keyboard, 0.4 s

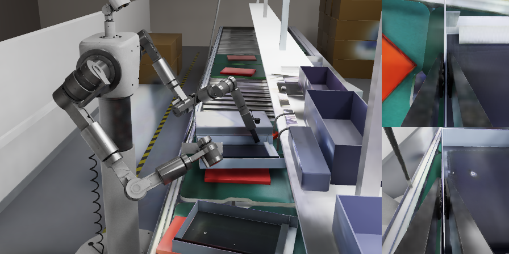R 40 768 1750, -3 54 84, 100 1 3, 3. L 317 777 1956, 42 91 1, 3 0 -100, 3. Camera 872, 0 34 94, 100 0 0

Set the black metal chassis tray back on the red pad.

R> a6 f14 s7 e3 x3 L> d4 f15 s19 e3 x3
